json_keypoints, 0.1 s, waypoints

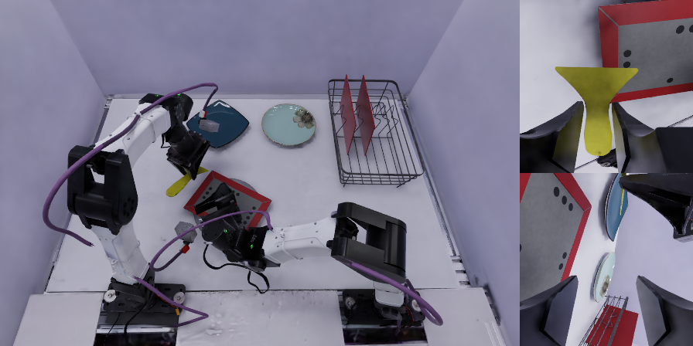R 245 115 118, 82 45 -36, 32 17 93, 60. L 328 222 104, 5 -21 -98, -50 -85 16, 29. Camera -129 14 855, 52 1 -85, 3 -100 1
{"right": {"points": [146.9, 61.5, 161.2, 232.3, 108.4, 80.4, 257.9, 122.0, 155.2]}, "left": {"points": [322.7, 246.7, 221.7, 315.7, 200.9, 108.3, 340.5, 242.9, 100.6]}}

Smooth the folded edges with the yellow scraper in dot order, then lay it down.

{"right": {"points": [146.8, 61.6, 161.4, 231.8, 108.2, 80.2, 257.8, 121.8, 154.3]}, "left": {"points": [321.1, 203.8, 215.2, 313.0, 167.1, 100.8, 319.4, 185.5, 96.2]}}
